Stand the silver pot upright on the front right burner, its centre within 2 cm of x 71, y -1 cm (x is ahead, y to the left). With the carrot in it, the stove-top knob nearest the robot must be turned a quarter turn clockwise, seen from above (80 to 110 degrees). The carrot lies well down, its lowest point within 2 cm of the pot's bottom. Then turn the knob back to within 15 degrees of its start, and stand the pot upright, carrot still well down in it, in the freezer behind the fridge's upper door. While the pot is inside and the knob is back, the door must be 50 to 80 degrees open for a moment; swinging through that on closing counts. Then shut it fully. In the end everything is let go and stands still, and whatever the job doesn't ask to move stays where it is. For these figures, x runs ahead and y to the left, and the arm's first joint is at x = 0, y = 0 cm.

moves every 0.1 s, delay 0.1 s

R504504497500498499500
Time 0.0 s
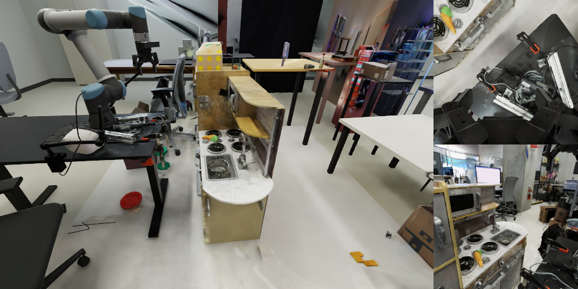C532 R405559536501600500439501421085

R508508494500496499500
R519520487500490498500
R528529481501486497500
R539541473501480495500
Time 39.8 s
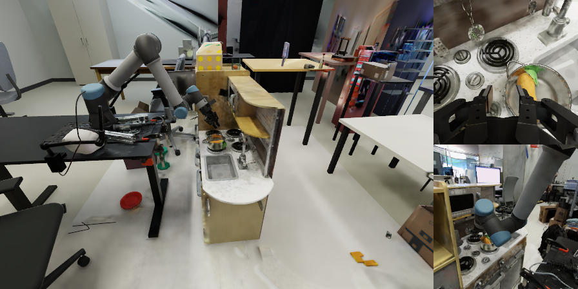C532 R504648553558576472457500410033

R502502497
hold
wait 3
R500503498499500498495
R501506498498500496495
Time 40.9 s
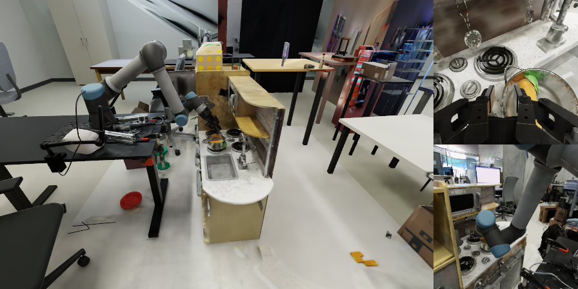C532 R507655550570564467457500410028

R504523498496499492500
R502521500498499496500
R501516501
R500512501
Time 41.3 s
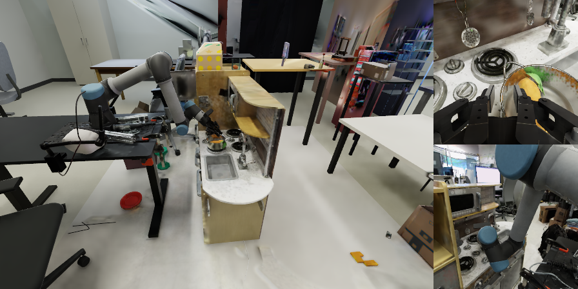C532 R508662550574558465458500409028

R500506501
R500502501
hold
hold
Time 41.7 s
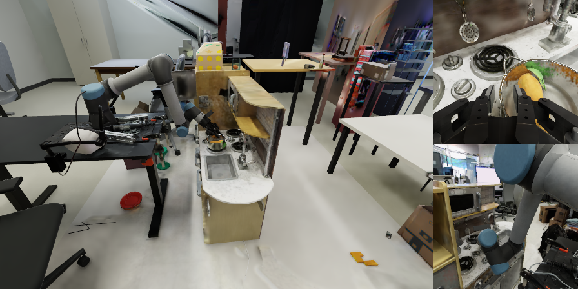C532 R508664550574557466458500409028

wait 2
R500500500500500500472
R500500500500500500472
R500500500500500500473
R500500500500500500488
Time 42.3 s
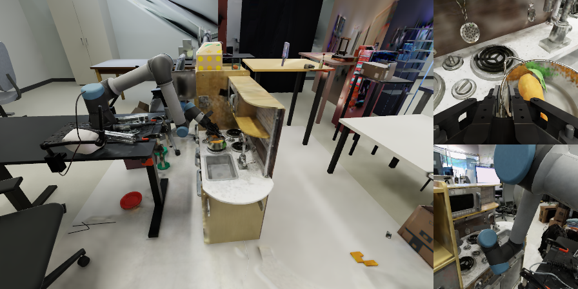C532 R508664550574557466458500409009

R500500500500500500491
R500500500500500500491
R500494500500499500491
R499488500
R499470500498498500491
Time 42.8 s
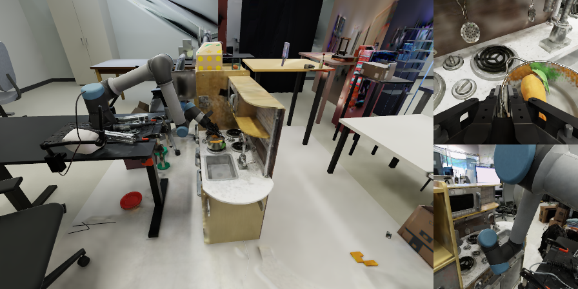C532 R508662550574558466459500409009

R499456500498498500491
R497439501497496500491
R495432502497496501491
R486430509497493501491
